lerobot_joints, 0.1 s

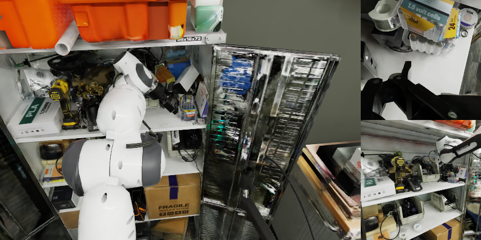R joints -7 23 7 -80 -40 112 -98, 732 -153 394, 20 -55 -81, -94 -34 0, 83. Camera -164 -149 1011, 79 -3 -61, -5 -100 0
{"j1.pos": -7.1, "j2.pos": 22.8, "j3.pos": 6.7, "j4.pos": -80.2, "j5.pos": -40.4, "j6.pos": 112.4, "j7.pos": -98.3, "grip.pos": 99}

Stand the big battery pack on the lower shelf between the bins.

{"j1.pos": -9.5, "j2.pos": 29.8, "j3.pos": 7.9, "j4.pos": -71.4, "j5.pos": -32.8, "j6.pos": 108.8, "j7.pos": -101.8, "grip.pos": 100}
